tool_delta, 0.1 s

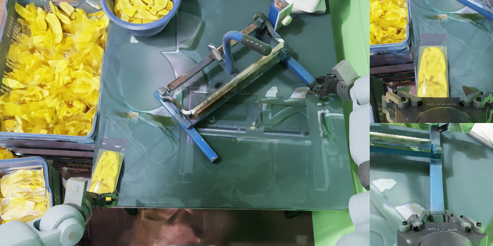R 433 1283 570, -25 85 46, 76 -12 63, 30. L -252 1212 201, 8 89 44, 98 0 -18, 102. Camera 1306, 0 95 32, 100 0 0

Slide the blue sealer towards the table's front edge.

R489496496502499503470 L500500500500500500501
